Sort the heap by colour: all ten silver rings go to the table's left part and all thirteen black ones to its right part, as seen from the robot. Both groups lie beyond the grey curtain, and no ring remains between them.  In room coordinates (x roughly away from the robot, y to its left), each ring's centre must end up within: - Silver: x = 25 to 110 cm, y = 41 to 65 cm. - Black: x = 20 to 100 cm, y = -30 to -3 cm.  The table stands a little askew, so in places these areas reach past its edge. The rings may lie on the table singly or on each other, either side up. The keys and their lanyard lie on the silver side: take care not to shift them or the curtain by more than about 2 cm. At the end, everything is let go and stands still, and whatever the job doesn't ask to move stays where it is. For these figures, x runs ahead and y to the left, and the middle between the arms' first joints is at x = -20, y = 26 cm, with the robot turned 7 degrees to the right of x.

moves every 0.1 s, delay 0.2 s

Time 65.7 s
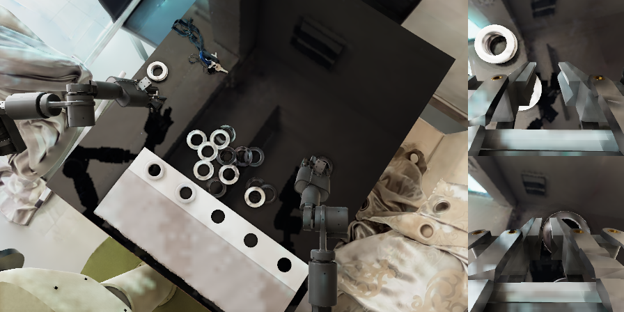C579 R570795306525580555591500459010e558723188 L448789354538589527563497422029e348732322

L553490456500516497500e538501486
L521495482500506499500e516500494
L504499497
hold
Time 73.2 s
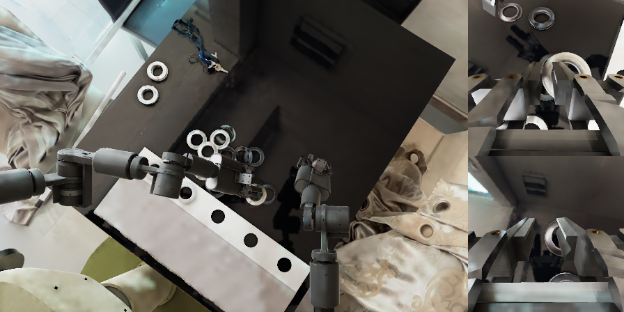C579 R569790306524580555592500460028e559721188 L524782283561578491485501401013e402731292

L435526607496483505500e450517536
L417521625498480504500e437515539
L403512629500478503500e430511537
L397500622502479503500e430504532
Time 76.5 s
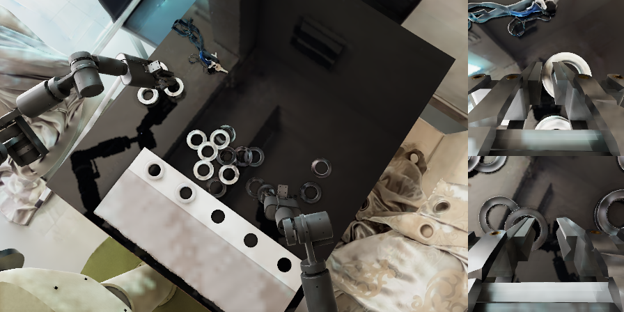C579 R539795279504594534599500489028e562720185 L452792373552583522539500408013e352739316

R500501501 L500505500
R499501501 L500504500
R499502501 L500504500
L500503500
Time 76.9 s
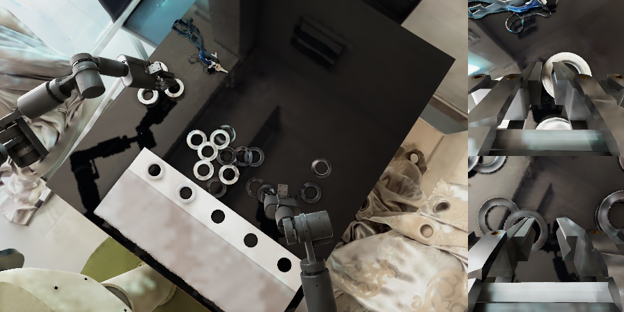C579 R539796280504594534599500489028e562720185 L452794373552583522539500408013e352740315

R500501501 L500503500
L500503500
R500502501
R500503501 L500501500
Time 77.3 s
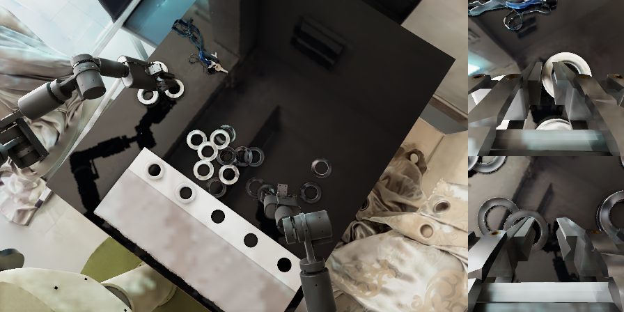C579 R539796280504594534599500489028e562721186 L452795373552583522539500408013e352740315

R500503500 L501502500
R500502500 L501502500
R500502500 L500501500
R500503500 L500501501
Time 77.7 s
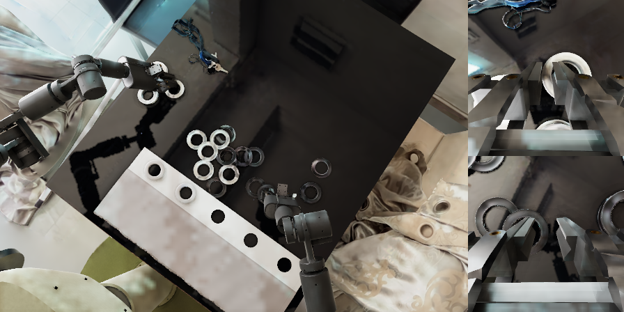C579 R539797280504594534599500489028e561721186 L452796373552583522539500408013e352741314

R500503500 L500502500
R500503500 L500502500
R500503500
R500503501 L500501501
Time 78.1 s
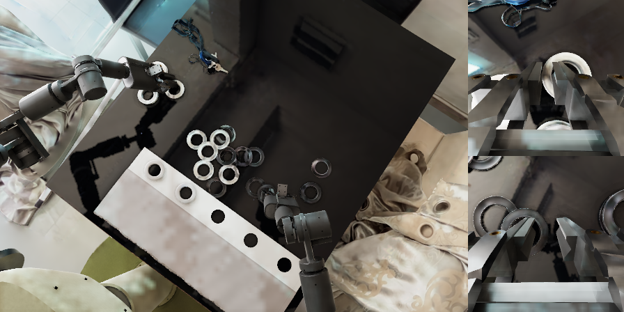C579 R539798280504594534599500489028e561721185 L452797373551583522539500408013e352741314

hold
hold
hold
hold
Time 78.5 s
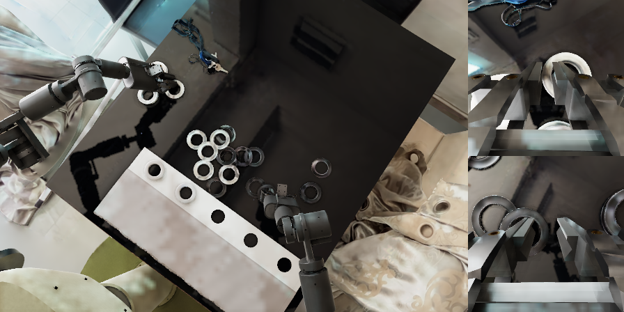C579 R539799280504594534599500489029e561722185 L452797373552583522539500408013e352741314

R500500500500500500495 L500500500500500500518
R500500500500500500495 L500500500500500500518
R500501500500500500495 L500500500500500500514
R499501500500500500495
R499501500500500500495
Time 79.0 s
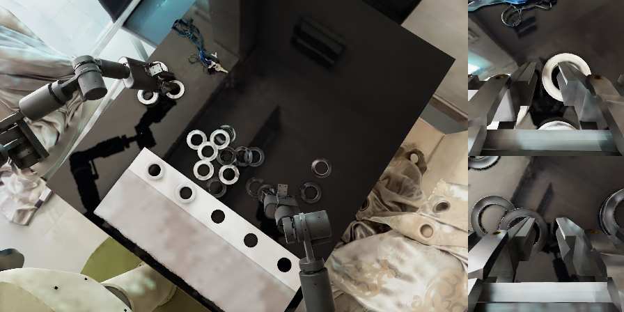C579 R539799280504594534599500489026e561722185 L452797373552583522539500408028e352741314

R500500500500500500495
R500500500500500500495
R500501500500500500495
R500501500500500500495
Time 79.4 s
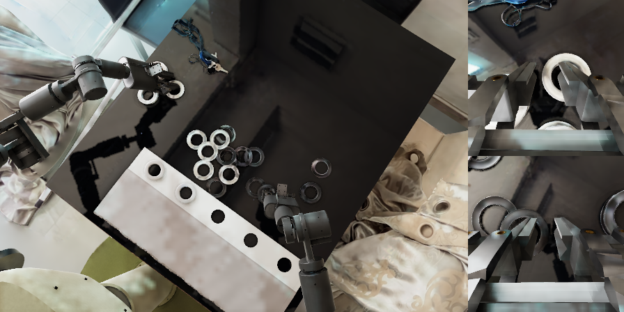C579 R539798280504594534599500489022e561722185 L452797373552583522539500408029e352741314

R500500500500500500495
R499502499500500500495
R499500500500500500495
R500500499500500500495
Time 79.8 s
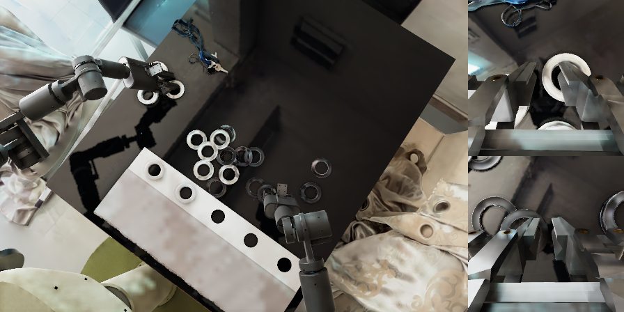C579 R539798280504594534599500489015e561722185 L452797373552583522539500408029e352741314

R500500499500500500495
R500497500500500500495 L500494500
R500493500500500500495 L500488500
R500491500500500500495 L500486500
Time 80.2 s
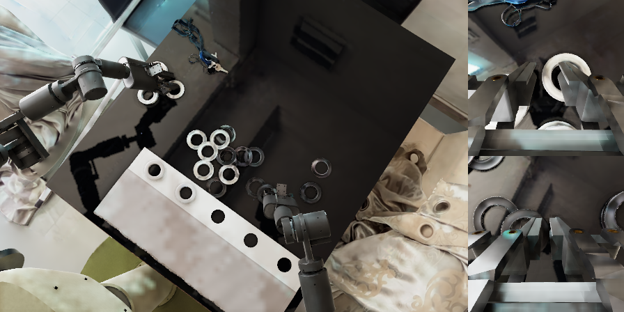C579 R539798281504594534599500489010e561722185 L452797373552583522539500408029e352741314

R500491500500500500495 L500486500
R500492500500500500508 L500487500
R500495500 L500493500
R500498500
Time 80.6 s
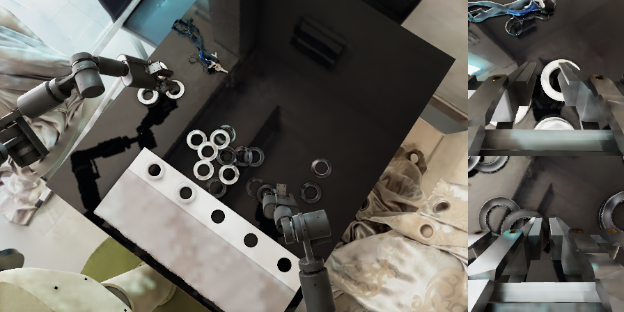C579 R538796280504594534599500490009e561721186 L452792373552583521538500408029e352739315

hold
hold
R536499503501509500500e506497495
R603497502502527500500e515491486
R619496495502531499500e516490484
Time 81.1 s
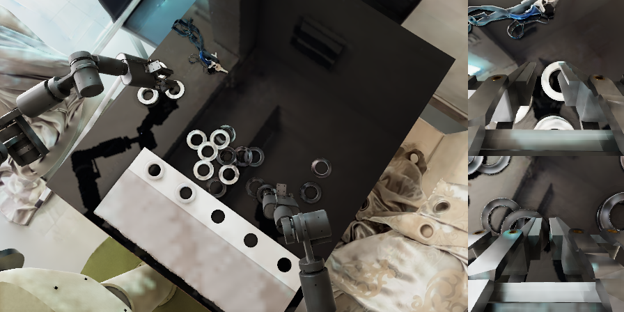C579 R538795280504594534599500490009e561720186 L453791373552583522538500408029e352739316

R561497494501515499500e508495492
R512499499
hold
hold
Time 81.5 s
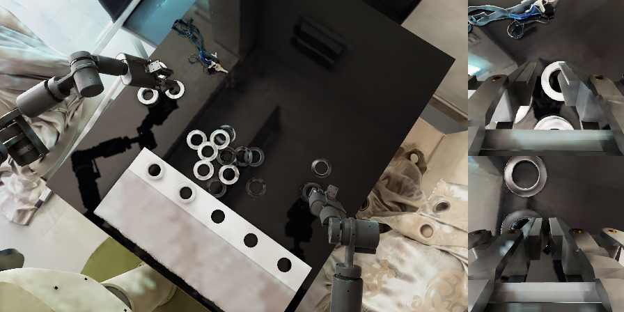C579 R574794279515593533591500458009e567717181 L453791373552583522538500408029e352739316

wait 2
R500501500
R500502500
R500503500
R500502500
R500502500
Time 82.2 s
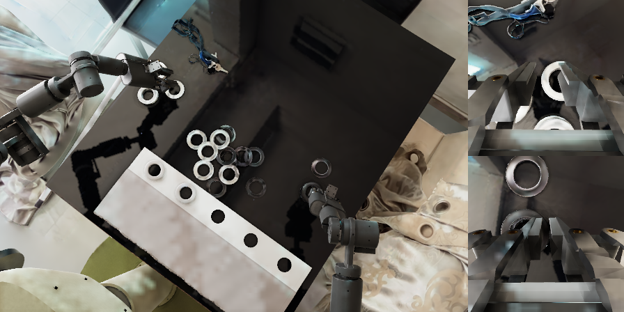C579 R574794280515593533591500459009e567717181 L452791373552583522538500408029e352739316

R500502500
R500503500
R500502500
R500502500
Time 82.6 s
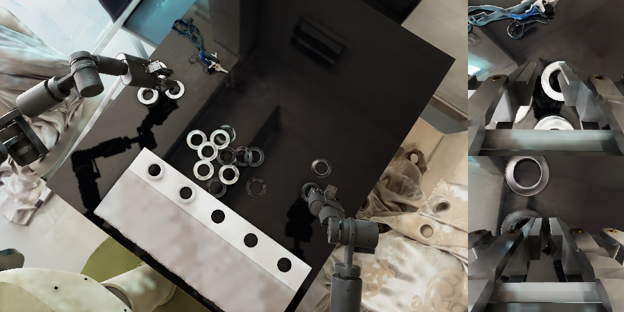C579 R574794280515593533591500459009e567717181 L452791373552583522538500408029e352739316

R500503500
R500503500
R500502500
hold
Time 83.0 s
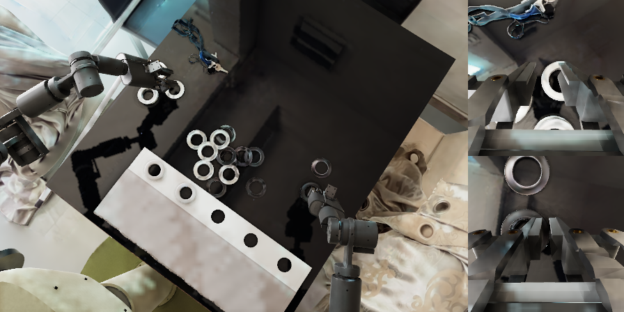C579 R574796280515593533591500459009e566718181 L452791373552583522538500408029e352739316

hold
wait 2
R500500500500500500521
R500500500500500500521
R500500500500500500516
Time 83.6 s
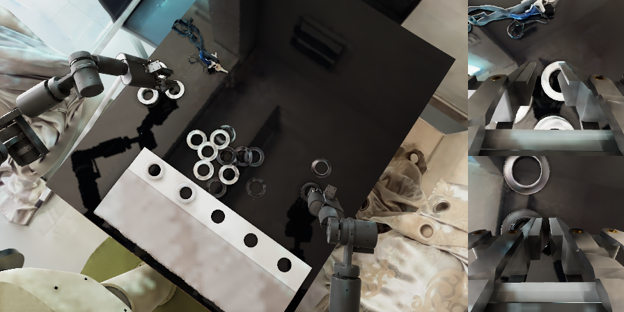C579 R574796280515593533591500459011e566718181 L452791373552583522538500408029e352739316

R500500500500500500505
hold
hold
hold
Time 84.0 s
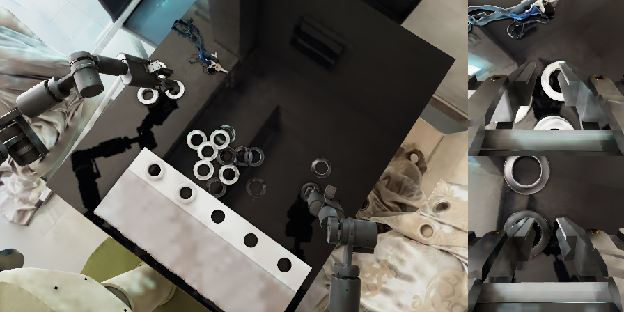C579 R574796280515593533591500459028e566718181 L452791373552583522538500408029e352739316

R500494500
R500488500
R500486500
R500486500
R500491500
R500496500
hold
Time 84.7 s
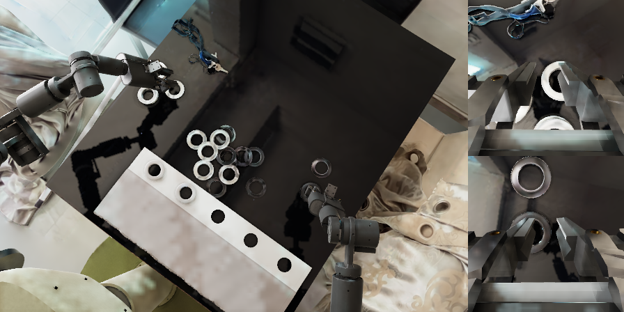C579 R573791280515593533591500460028e567716182 L452791373552583522538500408029e352739316

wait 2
R455507507499491500500e490506510
R371517514498474500500e471517528
R396513510498479501500e476513523
R422506502499484501500e480509517
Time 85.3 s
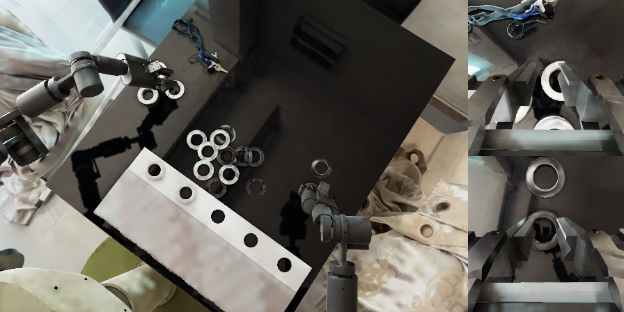C579 R559792282512593534595499469028e565717184 L452791373552583522538500408029e352739316

R458503500500491500500e489505509
R480501500500496501500
R502501499
hold
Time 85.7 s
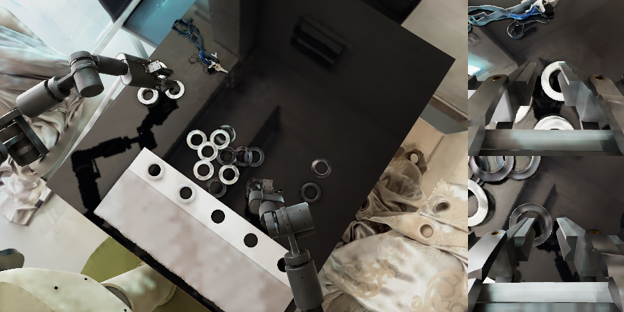C579 R528795283503594534599501490028e557721191 L452791373552583522538500408029e352739316

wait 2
R500501502
R499502504
R499502505
R499502504
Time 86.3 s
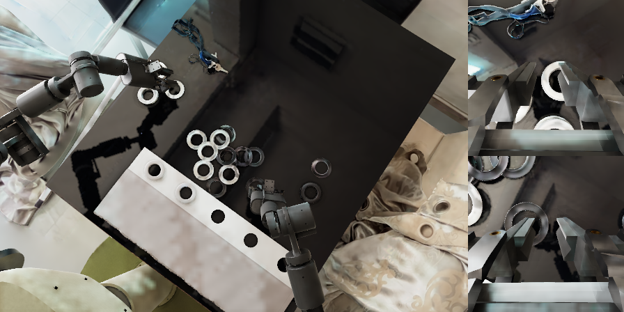C579 R530796283503594533599500489028e557721191 L452791373552583522538500408029e352739316

R500502503
R500501503
R499501503
R500501503
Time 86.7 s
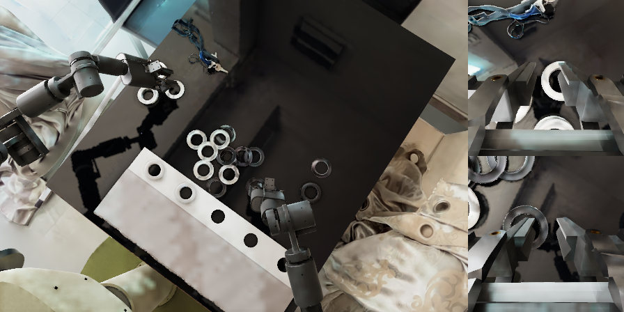C579 R530797284504594533599500489028e556721192 L452791373552583521538500408029e352739316

R500502502
R500502501
R500502500
R500502500
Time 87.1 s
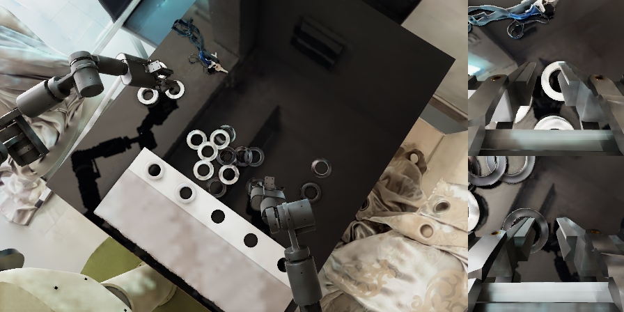C579 R530797285504594534599500489028e555721192 L452791373552583521538500408029e352739316

R500503500
R500503500
R500502500
R500502501
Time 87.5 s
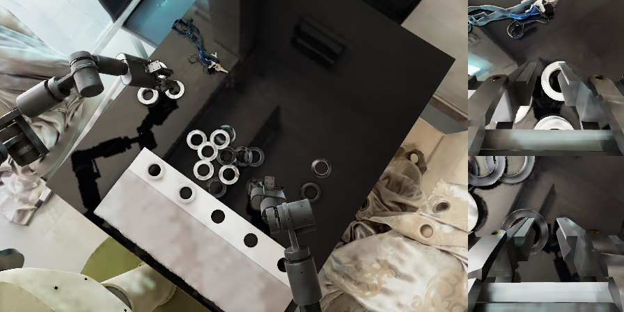C579 R530798286504594534599500489028e555722192 L452791373552583521538500408029e352739316

R500502501
R500502500
hold
hold
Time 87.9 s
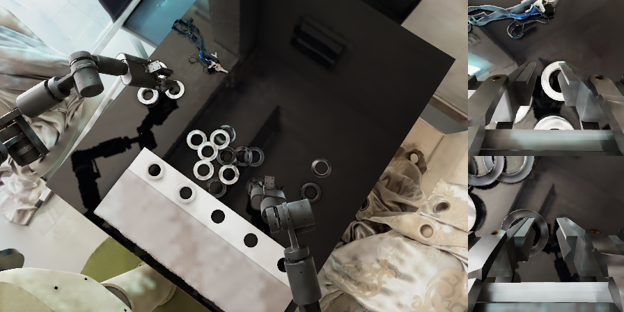C579 R530799286504594534599500489028e555722192 L452791373552583521538500408029e352739316

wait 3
R500501500500500500495
R500500500500500500495
R500500500500500500495
R499501500500500500495
R499500500500500500495
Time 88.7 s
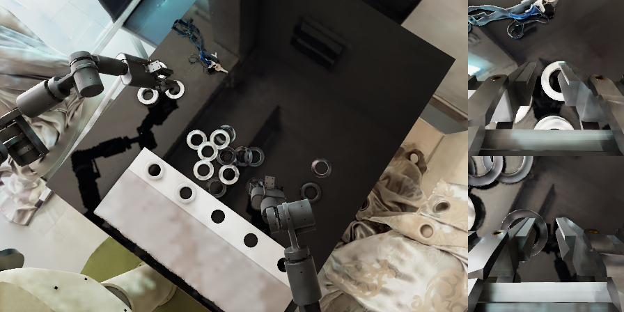C579 R530799286504594534599500488026e555722192 L452791373552583521538500408029e352739316

R500499500500500500495
R499503498499500500495
R499500499500500500495
R500500500500500500495
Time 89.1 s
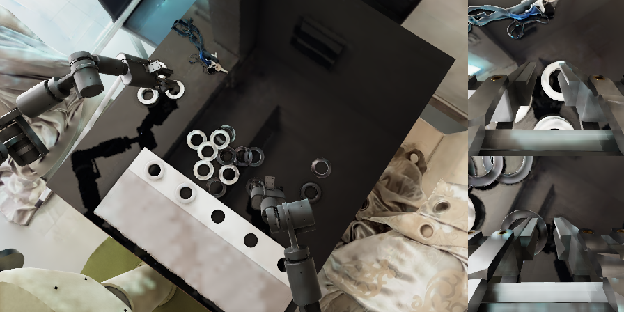C579 R530798286504594534599500488020e555722192 L452791373552583521538500408029e352739316

R500501499500500500495
R499500500500500500495
R500500500500500500495
R500499500500500500495
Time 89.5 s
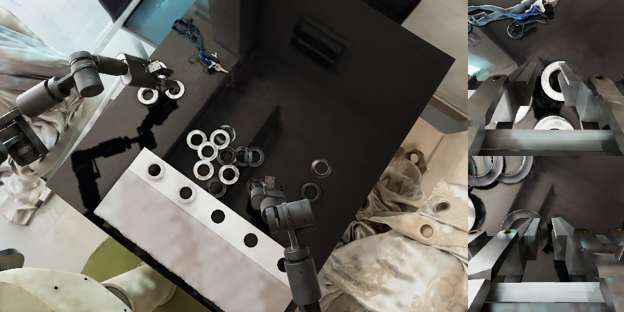C579 R530798286504594534599500488014e555722192 L452791373552583521538500408029e352739316

R500500500500500500495
R500494500500500500495
R500488500500499500495
R500486500500499500495
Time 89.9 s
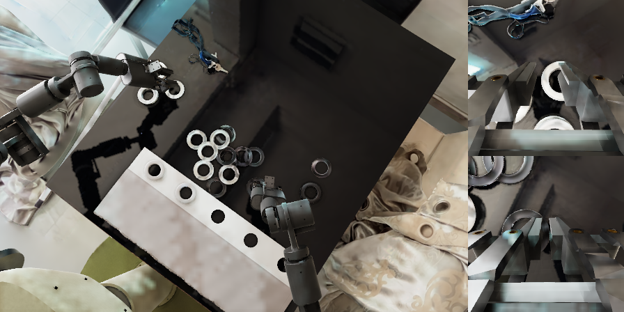C579 R530798286504594534599500488009e555722192 L452791373552583521538500408029e352739316

R500486500500500500508
R500490500
R500496500
hold
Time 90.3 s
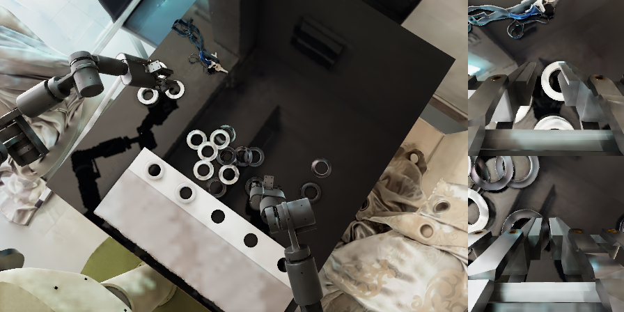C579 R529794286503594534599500490009e556720193 L452791373552583521538500408029e352739316

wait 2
R528501499500506500500e507498493
R588503493500518500500e522495479
R633502482501527499500e532491467
R612499479501523499500e526492471
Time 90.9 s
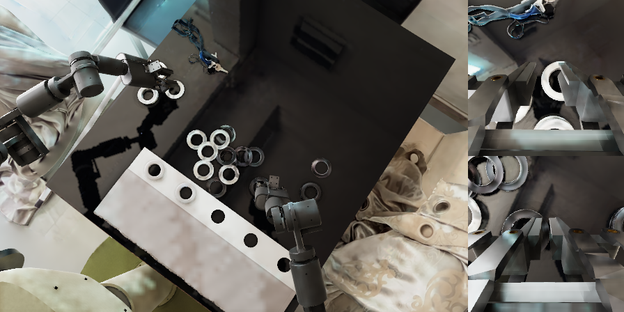C579 R538793285505594533598501482009e558719191 L452791373552583521538500408029e352739316

R550498489501510499500e511496487
R509499498
hold
hold
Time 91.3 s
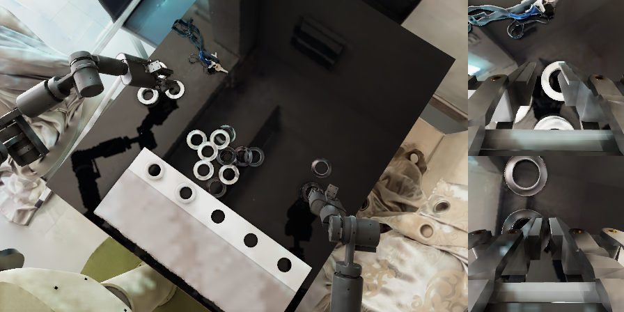C579 R574793280515594532591500458009e566716182 L452791373552583521538500408029e352739316

hold
L508503488499503501500e507500499
L530510456497511505500e527500495
L552513420496520509500e551496490
L560507400496526512500e565491484
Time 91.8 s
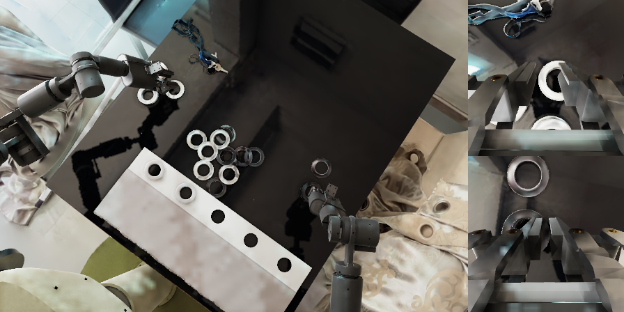C579 R574793280515594532591500459009e566716182 L455792369551584519535500406029e356738315

L553499399499528512500e568485480
L540491415502524510500e556483480
L523492447502515507500e536487486
L509496480501506503500e515493494
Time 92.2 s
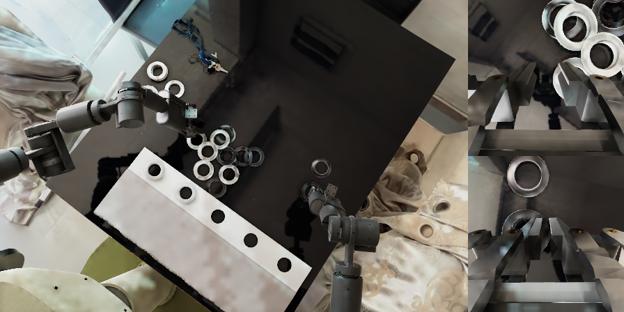C579 R574793280515594532591500459009e566716182 L478794329539592498499499400029e379735310

L501499497
hold
hold
hold
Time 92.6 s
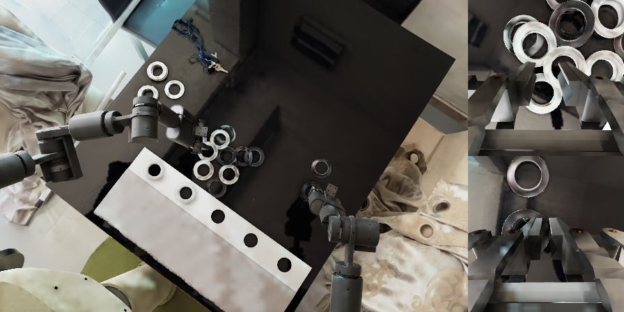C579 R574793280515594532591500459009e566716182 L482793320535594496490500401029e387732307

hold
R500501500 L502502499
R500502500 L503503499
R500502500 L503503500
R500502500 L503503500
R500502500 L503503499
R500502500 L503503499e498495506
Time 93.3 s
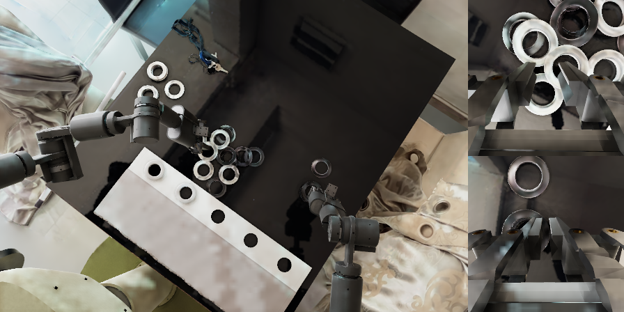C579 R574793280515593533591500459009e566716182 L482794320534594496490500400029e387732307

L503502500e498494507
R500502500 L502501501
hold
L501501499
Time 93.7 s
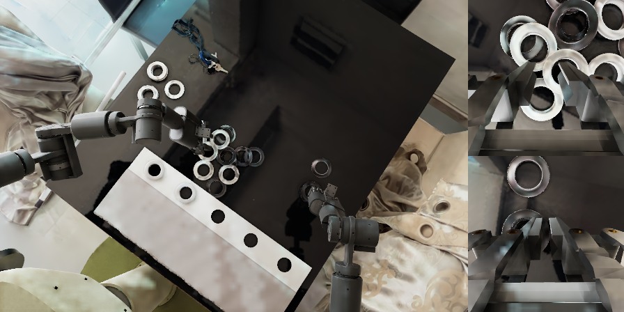C579 R574794280515593533591500459009e566717182 L484795320534594496490500401029e388730308

R500501500 L500502500
R500502500 L500503500
L500502500e497497505
R500501500 L500502500e497496506
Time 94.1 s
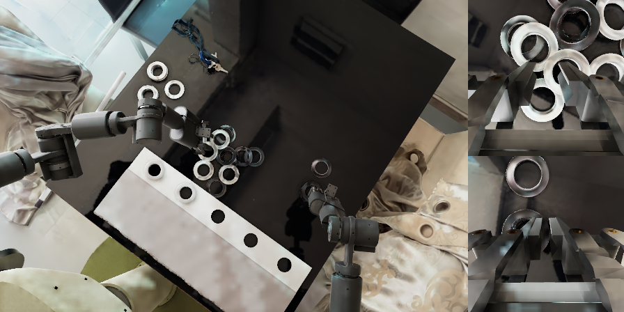C579 R574794280515593533591500459009e566717182 L484795320534594497490500401029e388730308

R500501500 L500502501
R501502500 L500503500
R500502500 L500503500
R500502500 L500502500
